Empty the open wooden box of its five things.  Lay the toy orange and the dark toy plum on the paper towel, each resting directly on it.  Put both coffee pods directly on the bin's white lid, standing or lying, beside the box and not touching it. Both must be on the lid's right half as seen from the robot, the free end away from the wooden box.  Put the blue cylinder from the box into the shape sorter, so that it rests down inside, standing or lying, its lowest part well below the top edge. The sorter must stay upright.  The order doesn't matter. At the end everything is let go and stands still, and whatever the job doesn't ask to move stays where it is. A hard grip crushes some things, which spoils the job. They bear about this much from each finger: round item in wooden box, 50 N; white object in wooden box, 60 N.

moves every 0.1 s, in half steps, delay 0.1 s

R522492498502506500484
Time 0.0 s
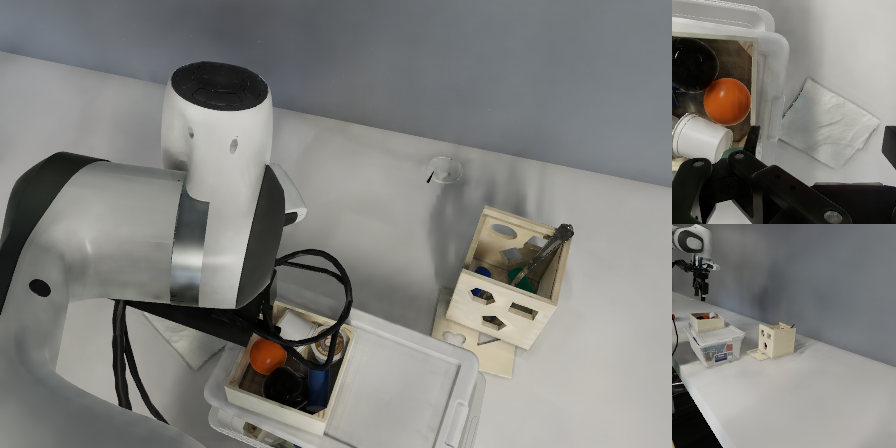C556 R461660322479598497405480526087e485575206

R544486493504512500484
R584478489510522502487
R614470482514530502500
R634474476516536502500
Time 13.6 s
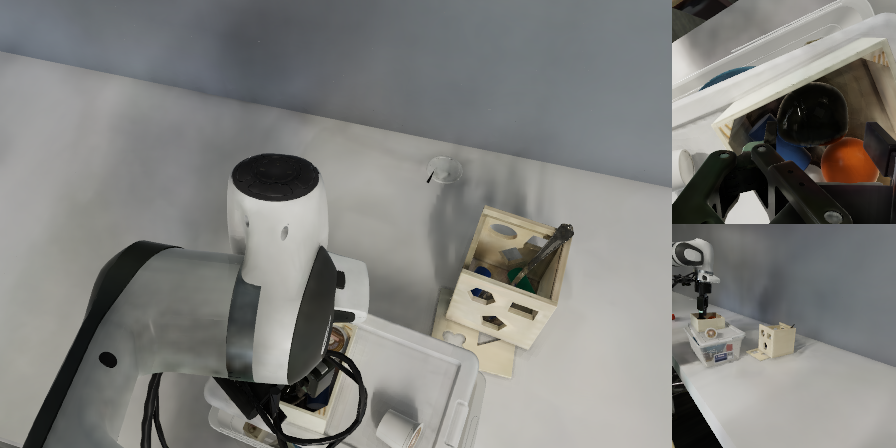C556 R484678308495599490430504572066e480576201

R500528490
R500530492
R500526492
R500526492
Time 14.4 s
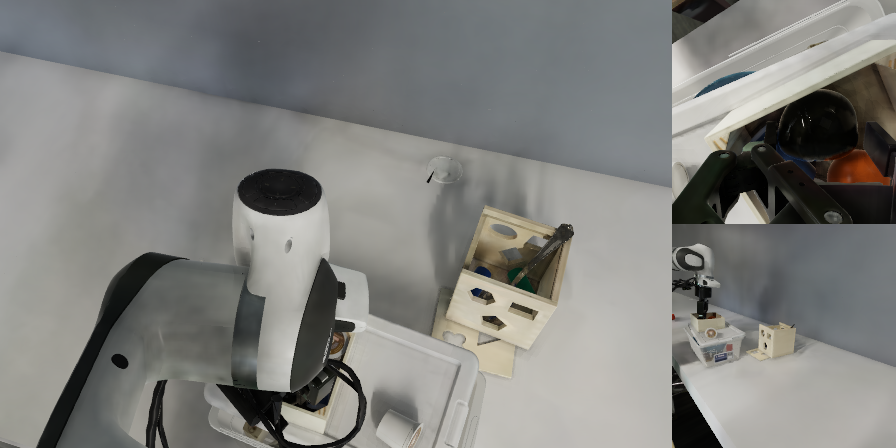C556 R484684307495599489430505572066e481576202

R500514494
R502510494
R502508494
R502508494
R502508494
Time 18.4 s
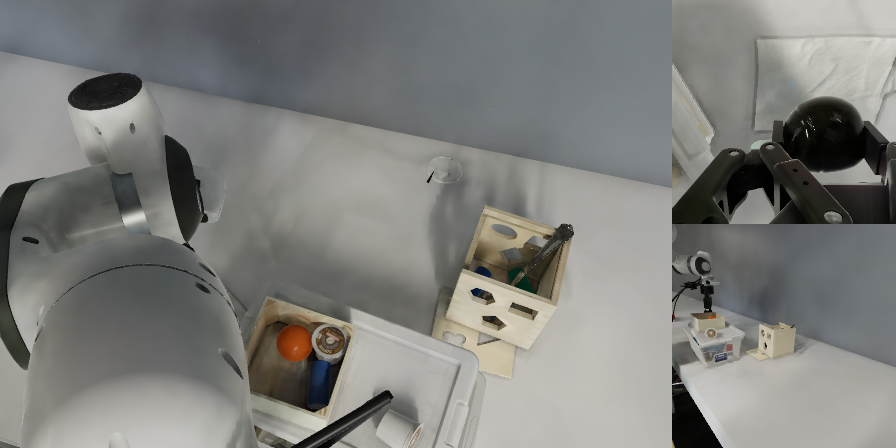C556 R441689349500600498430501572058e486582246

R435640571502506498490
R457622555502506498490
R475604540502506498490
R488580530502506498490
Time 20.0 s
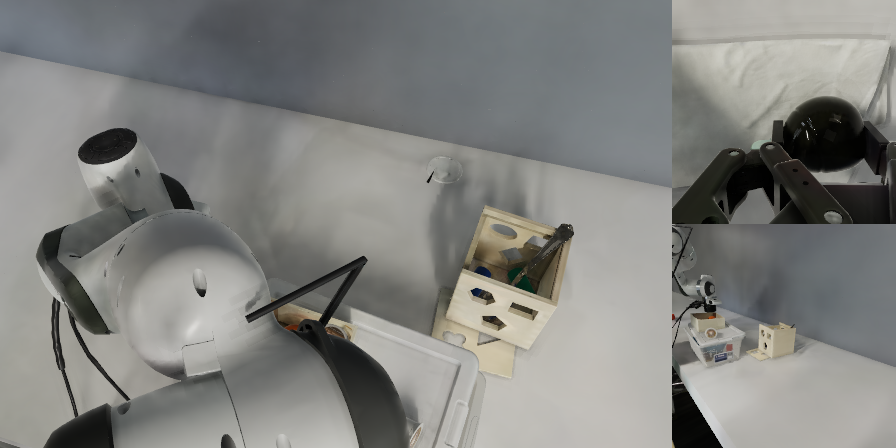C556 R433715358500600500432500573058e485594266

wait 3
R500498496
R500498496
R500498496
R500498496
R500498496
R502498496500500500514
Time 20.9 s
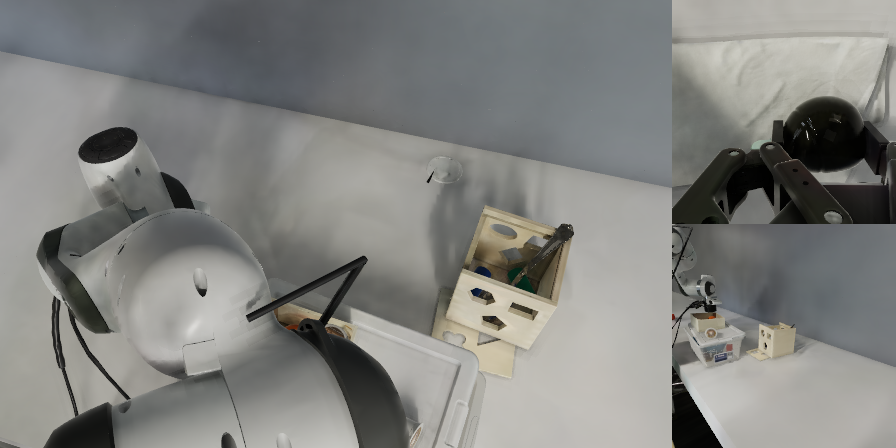C556 R433715358500600500432500573058e485594266

R502496496500500500511
R502478496500500500511
R502460496500500500505
R502418496
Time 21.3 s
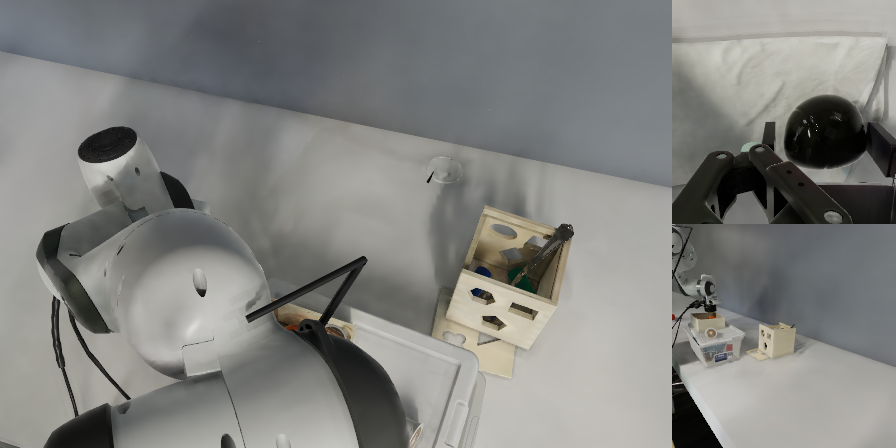C556 R433712359500600502432499573068e485593264

R500384492
R514360474500506502500
R527350460506512504500
R555362435510514506500
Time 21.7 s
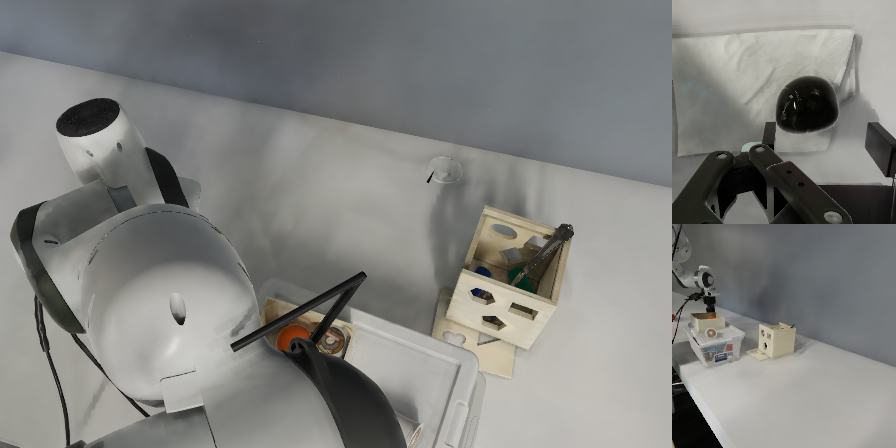C556 R432696360499600506435495576068e485588255

R579382411510516508500
R598404389512516506500
R608418382516518506500
R614430378520518506500
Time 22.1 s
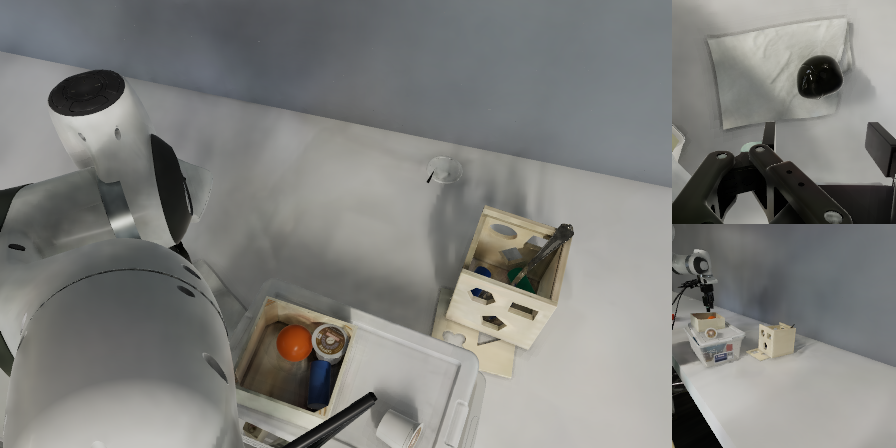C556 R445676348495599513445486582068e483578230

R618438378522518508500
R620446378522518508500
R620452378522518508500
R618462380524518508500
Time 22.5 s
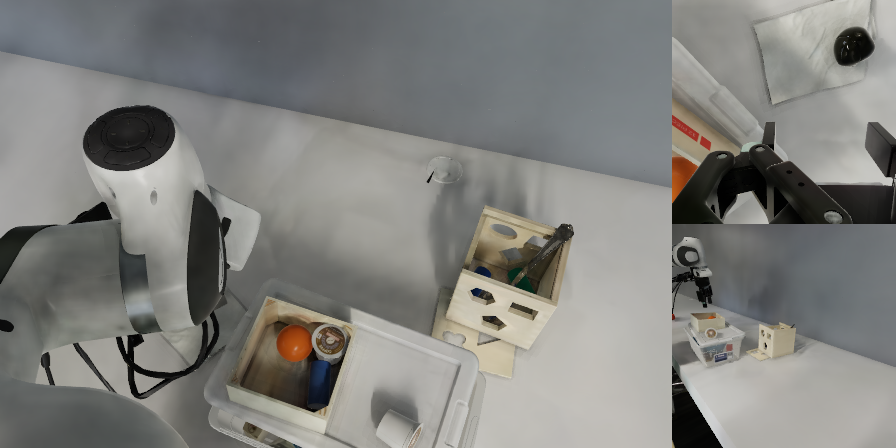C556 R462667333494597523455476586068e481577203

R616470380524518508500
R614492384524518508500
R612510390524516508500
R583544427522514508500
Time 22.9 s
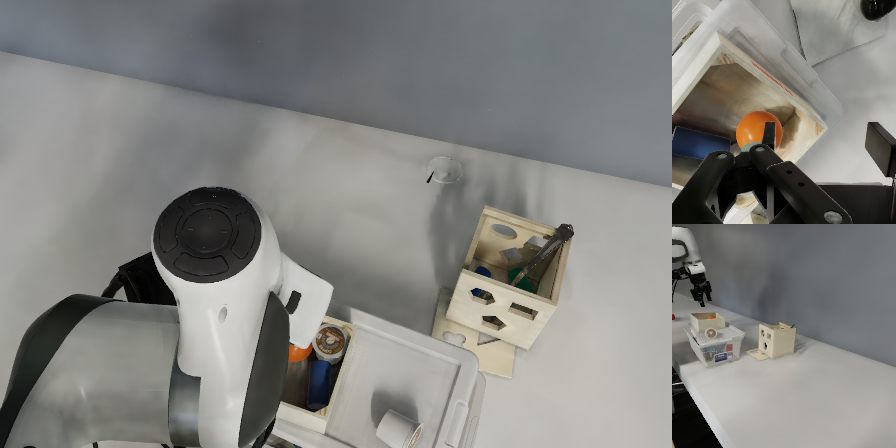C556 R479664320494594533465467588068e479582183

R553570463520510506500
R524560486512504504500
R508542496506500502500
R498518502
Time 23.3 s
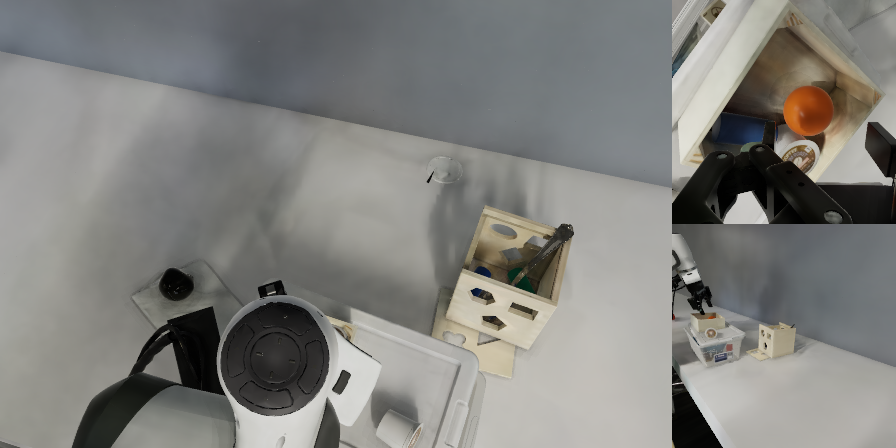C556 R486672314495591540471460587068e479586174

R492504506
R490502504
R490502504500494502500
R492504504
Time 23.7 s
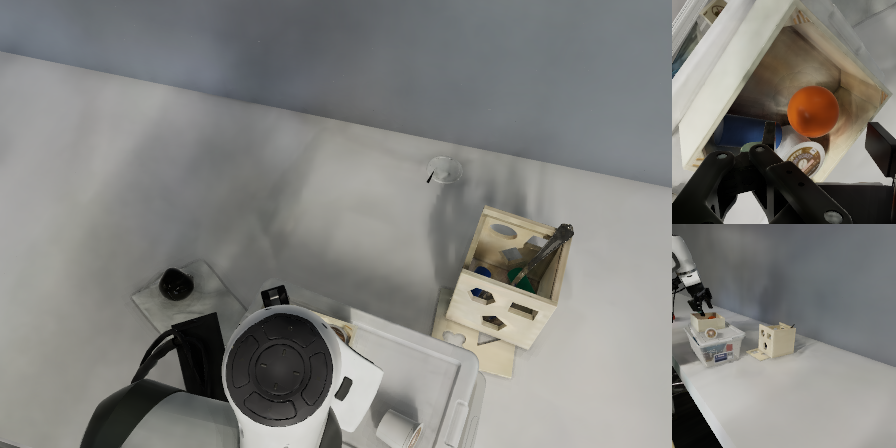C556 R486673315494591541471459587068e479586174

R496504504
R498504502
hold
hold
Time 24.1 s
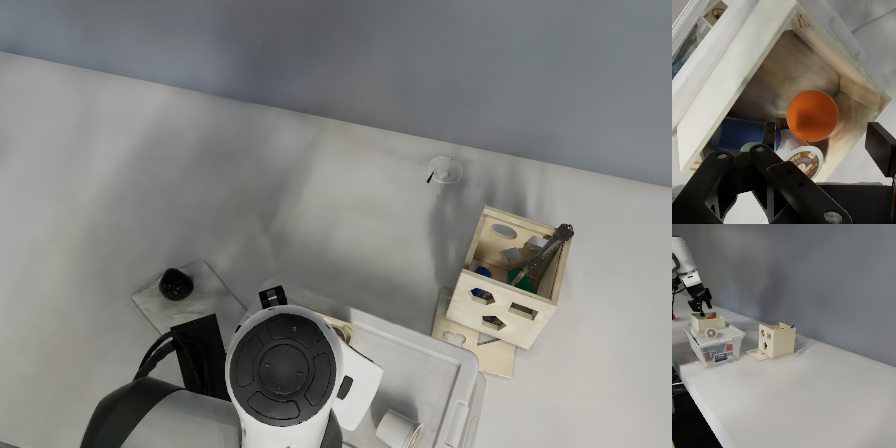C556 R485673315493591541470459586068e479586174

hold
hold
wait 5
R498514510500502502487
R496530518500502502487
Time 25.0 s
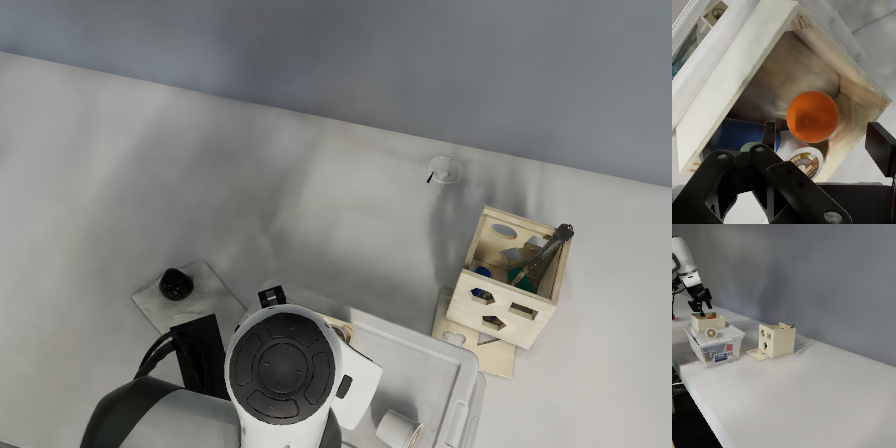C556 R485674316493591541470459586061e479585176

R496544522498502502490
R496552520
R496550518
R496536512
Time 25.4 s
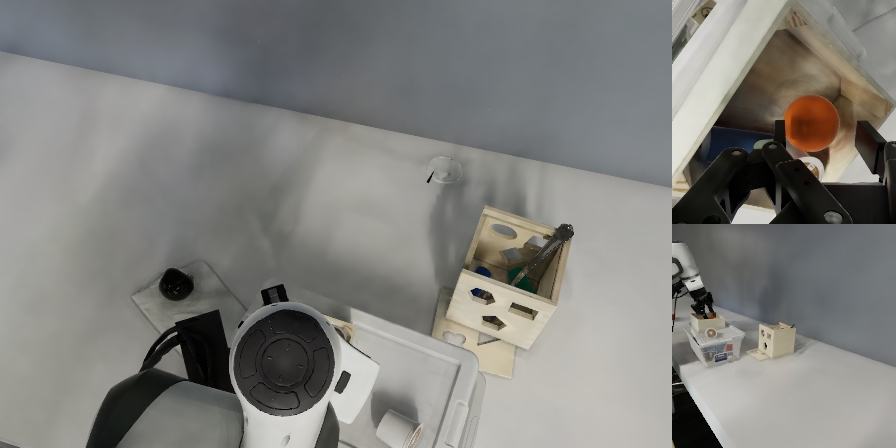C556 R485679318493591541471459587055e480582181

R496528508
R496522506
R496520506
R496520506
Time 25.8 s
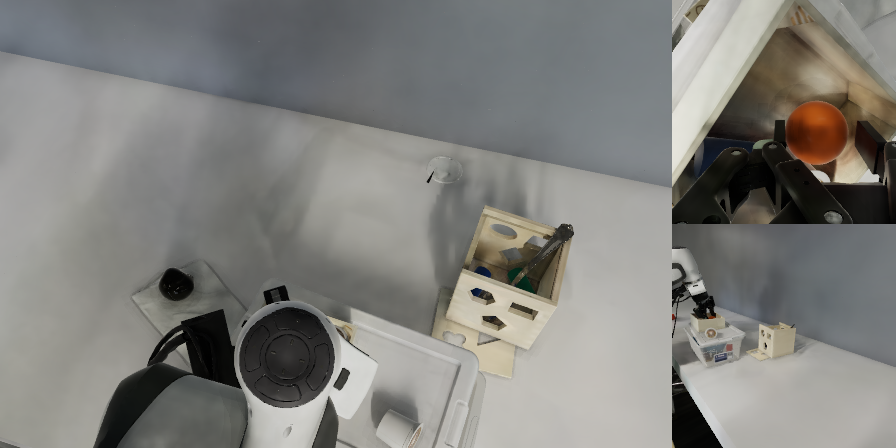C556 R485683320493591540471459587055e481580186

R496522506
R496522506
R496520504
R496514502
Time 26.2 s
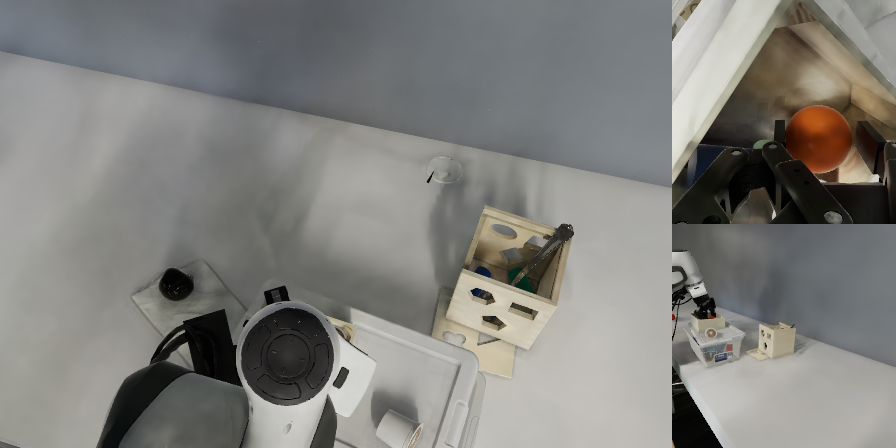C556 R484685321493591540471459587055e481579189

R496508500
R496504498
hold
hold
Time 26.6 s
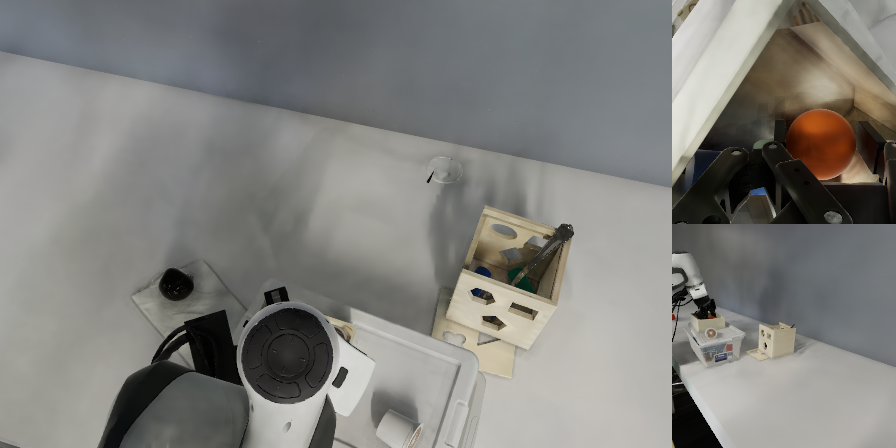C556 R484686321493591540471459587055e482579190

hold
hold
hold
R502502498500500500460
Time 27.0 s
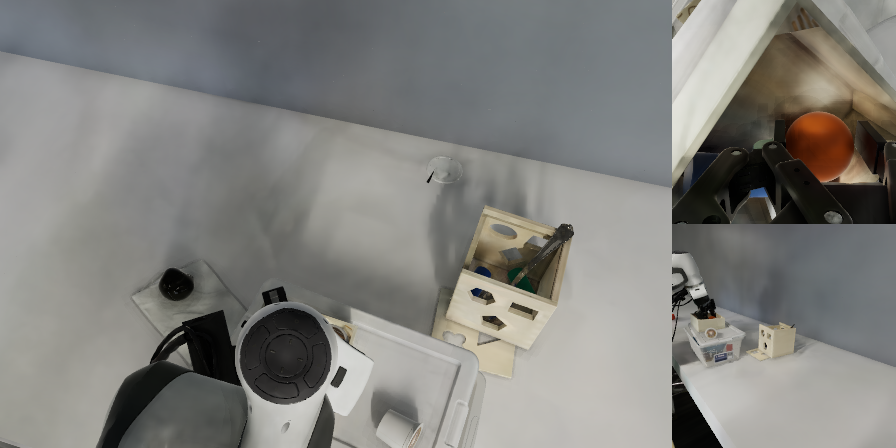C556 R484686321493591540471459587054e482579190

R502502498500500500460
R502502498500500500460
R502502498500500500460
R502502498500500500460
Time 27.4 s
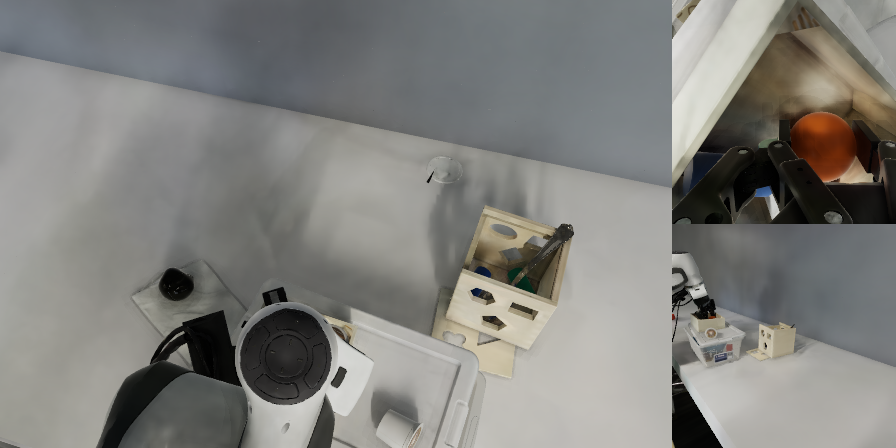C556 R484686321493591540471459587049e482579190

R502502498500500500460
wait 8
R496484496
R492466492
R482428488
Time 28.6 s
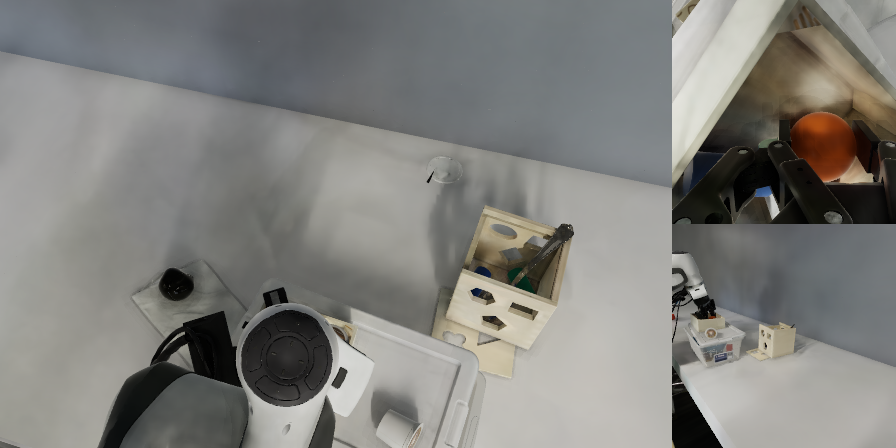C556 R484685321492591541471459586049e481580187

R474390482
R460356483494500498490
R454336483488502494490
R430366503482504492490
